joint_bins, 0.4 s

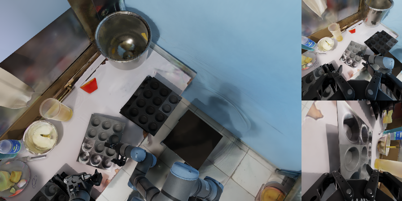R joints -40 -125 -120 18 98 -99, 499 228 44, 32 61 -72, 34 64 69, 82. L joints -44 -53 -111 -85 70 42, 374 291 421, 47 1 -88, 2 -100 0, 88. Camera 419 -29 1478, 22 -5 -98, -22 -97 0

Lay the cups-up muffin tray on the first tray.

129 134 136 91 123 127 254 128 128 128 128 128 128 255
